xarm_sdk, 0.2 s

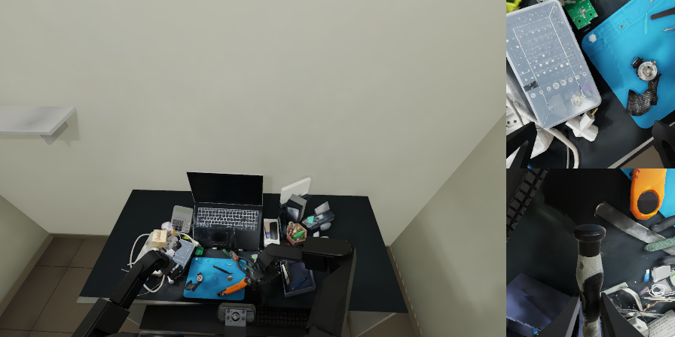R 356 -77 100, -1 0 -100, 76 64 -1, 17. L 378 354 131, 27 -20 -94, -60 -80 0, 99. Camera -55 -61 1257, 69 5 -72, 5 -100 -2
right.set_servo_cartesian([356.5, -77.4, 100.0, -179.6, 0.0, 130.1])
right.set_gripper_position(145)
left.set_servo_cartesian([377.9, 354.1, 130.6, 179.9, -19.6, -36.9])
left.set_gripper_position(844)

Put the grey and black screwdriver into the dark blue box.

right.set_servo_cartesian([367.6, -143.6, 112.0, -180.1, 0.4, 136.0])
right.set_gripper_position(0)
left.set_servo_cartesian([378.0, 354.2, 130.6, 179.9, -19.6, -37.0])
